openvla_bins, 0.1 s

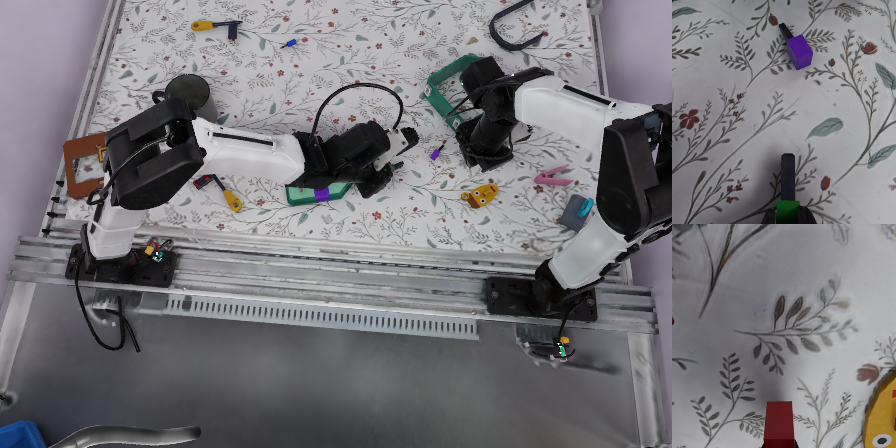R 277 -126 908, 1 31 95, 41 87 -28, 5. L 104 -112 899, 61 -8 79, 45 85 -26, 10. Camera 854, 1 -31 -95

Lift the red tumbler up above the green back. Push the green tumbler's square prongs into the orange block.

124 127 127 132 128 120 0 120 122 120 128 128 130 0
